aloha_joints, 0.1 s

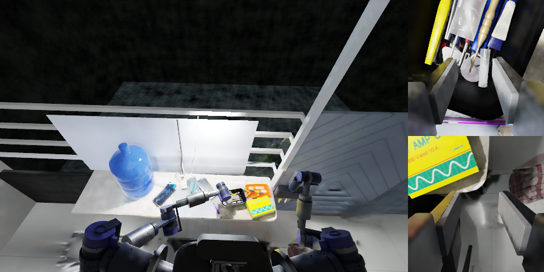R joints 118 -71 -68 -104 10 137 -2, 420 -468 212, -1 0 -100, -6 -100 0, 33. L joints 37 109 -31 -42 -33 71 -11, 483 -107 66, 14 -22 -96, -84 -54 0, 30. Camera -116 64 1354, 70 1 -71, 3 -100 1
[0.648, 1.907, -0.541, -0.739, -0.583, 1.240, -0.195, 0.34, 2.058, -1.234, -1.179, -1.811, 0.182, 2.394, -0.032, 0.37]

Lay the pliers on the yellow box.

[0.636, 1.863, -0.567, -0.881, -0.584, 1.358, -0.227, 0.33, 2.110, -1.333, -1.197, -1.722, 0.048, 2.317, 0.176, 0.36]
